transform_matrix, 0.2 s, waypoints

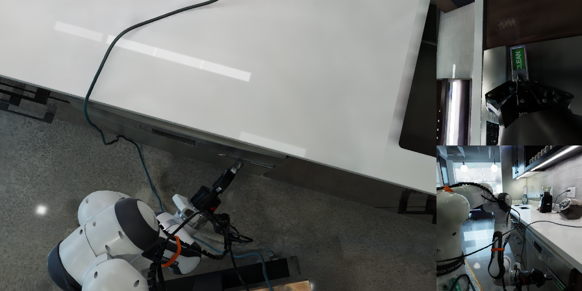R 445 -167 -186, 61 -76 22, 24 -9 -97, 0. Camera 327 -85 1074, 14 -3 -99, -17 -99 0
matrix: -0.755 0.242 0.609 0.445 -0.642 -0.087 -0.762 -0.167 -0.131 -0.966 0.221 -0.186; gripper: 0.000

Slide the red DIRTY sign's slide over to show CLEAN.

matrix: -0.750 0.251 0.612 0.465 -0.650 -0.115 -0.751 -0.153 -0.118 -0.961 0.250 -0.187
